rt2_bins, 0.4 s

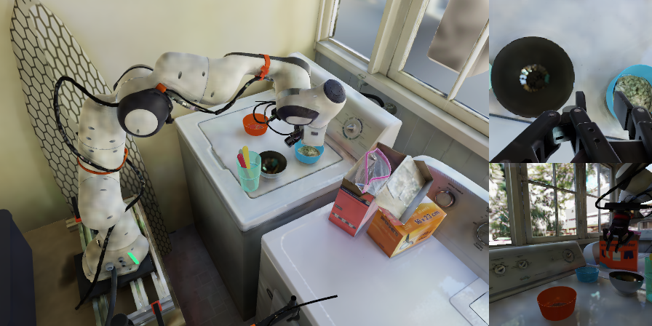R 646 -43 164, 6 49 -87, 96 22 19, 35. Camera 90 -729 899, 33 63 -70, 89 -46 0

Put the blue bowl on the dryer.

0 149 134 106 91 116 124 154
